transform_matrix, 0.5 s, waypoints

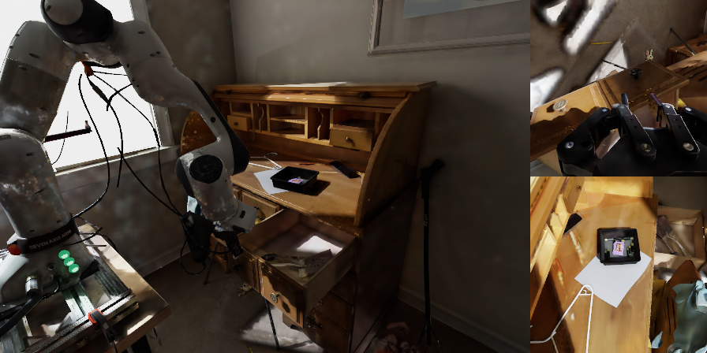R 354 -299 354, 32 24 -92, 34 88 34, 30. Camera -43 -804 847, 69 62 -38, 65 -76 -6
matrix: -0.888 0.335 0.315 0.354 0.416 0.878 0.238 -0.299 -0.197 0.342 -0.919 0.354; gripper: 0.030

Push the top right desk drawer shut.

matrix: -0.916 0.129 0.381 0.352 0.271 0.898 0.347 -0.312 -0.297 0.421 -0.857 0.232
